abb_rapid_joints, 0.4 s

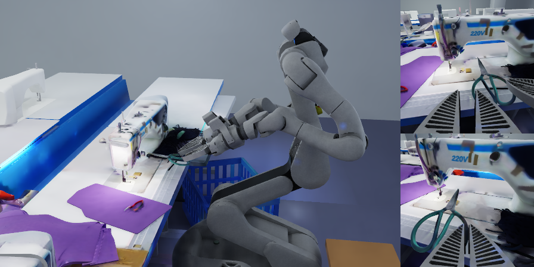R joints -91 -21 -39 -144 21 -48 -41, 435 16 74, 85 22 -47, 26 -96 2, 6. L joints 121 16 13 -162 -7 48 17, 388 141 106, 86 -10 -49, -14 -99 -3, 29. Camera 110 1778 810, 13 -93 -34, -99 -14 0
T_ROB_R: MoveAbsJ [-91.4,-21.4,-39.5,-144.0,21.0,-48.1,-41.4], vmax, fine, tool0;
T_ROB_R: g_MoveTo 6.3;
T_ROB_L: MoveAbsJ [121.4,16.1,12.8,-162.4,-6.8,48.2,17.2], vmax, fine, tool0;
T_ROB_L: g_MoveTo 29.2;

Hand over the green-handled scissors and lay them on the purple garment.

T_ROB_R: MoveAbsJ [-91.5,-21.3,-39.3,-144.0,20.6,-48.2,-41.0], vmax, fine, tool0;
T_ROB_R: g_MoveTo 0.0;
T_ROB_L: MoveAbsJ [117.8,16.4,19.0,-160.2,-4.6,48.7,21.5], vmax, fine, tool0;
T_ROB_L: g_MoveTo 29.5;
